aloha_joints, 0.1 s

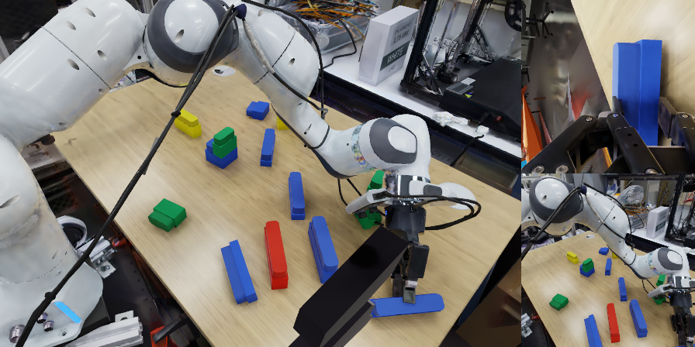R joints 12 63 -39 -82 -17 110 26, 529 -362 32, -56 -63 -54, 26 49 -84, 37. Camera 138 -487 624, 40 62 -68, 84 -54 0
[0.207, 1.096, -0.679, -1.430, -0.293, 1.912, 0.457, 0.42]

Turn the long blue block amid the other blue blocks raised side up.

[0.208, 1.090, -0.676, -1.437, -0.292, 1.923, 0.447, 0.00]
